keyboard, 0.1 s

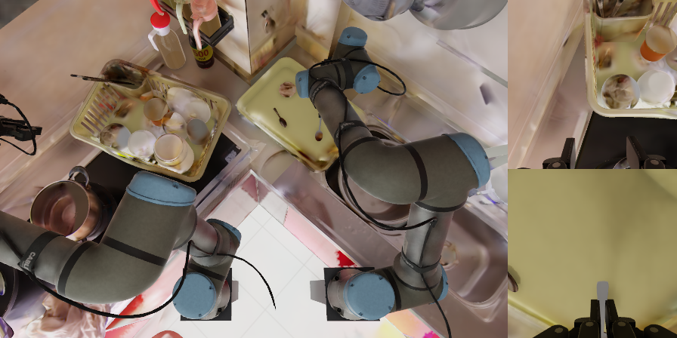R 196 1146 568, -16 94 -30, 98 14 -11, 8. L -626 843 392, 16 91 39, 93 0 -37, 49. Camera 1218, -4 95 30, 100 4 0

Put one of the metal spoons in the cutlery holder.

R> a1 r1 i3 q3 j1 x8
